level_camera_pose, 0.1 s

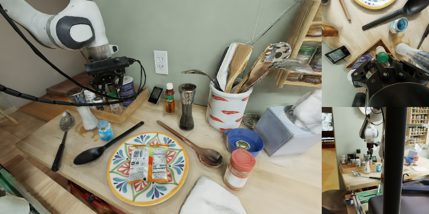R -245 328 564, -1 100 -1, -90 -1 -43, 42. Camera 449, -5 59 81, 100 8 0
R439582391499600499410499457042

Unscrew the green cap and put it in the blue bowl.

R439581391500600500417501444001
